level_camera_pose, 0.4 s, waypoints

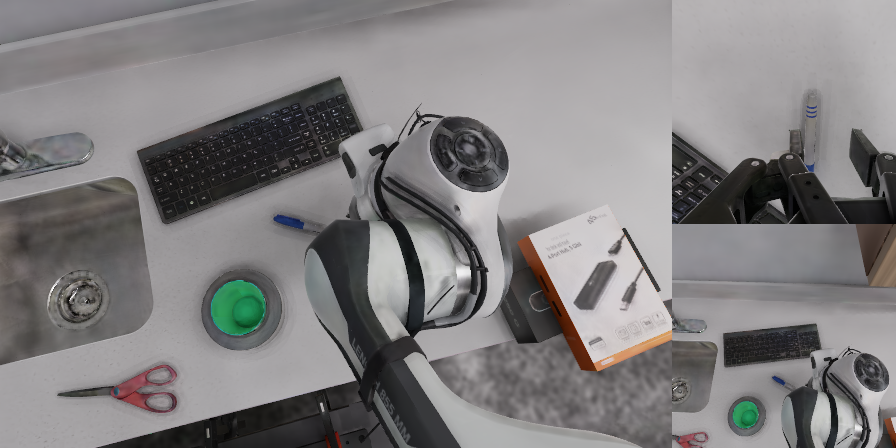R 23 686 176, -24 97 6, -27 0 -96, 36. Camera 758, 0 97 26, 100 0 0
R506671294476597506473500404036

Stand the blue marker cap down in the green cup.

R503685296475597507474500403037
